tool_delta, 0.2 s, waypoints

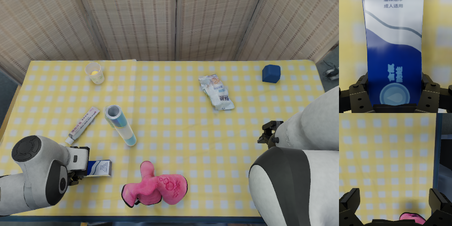R 236 535 104, 0 100 0, -4 0 -100, 85. L -350 820 123, 0 100 0, 4 0 -100, 52. Camera 854, -1 92 40, 100 1 0

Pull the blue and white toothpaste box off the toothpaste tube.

L503499506500500500499
